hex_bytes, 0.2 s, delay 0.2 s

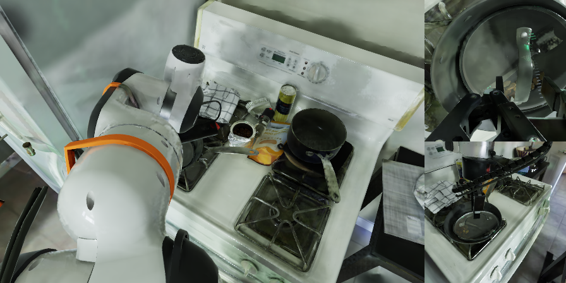R -123 681 498, -23 97 8, -90 -18 -41, 50. Camera 797, 0 81 59, 100 -1 0

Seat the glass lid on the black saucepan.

8047FB7F67F88037F7BC6
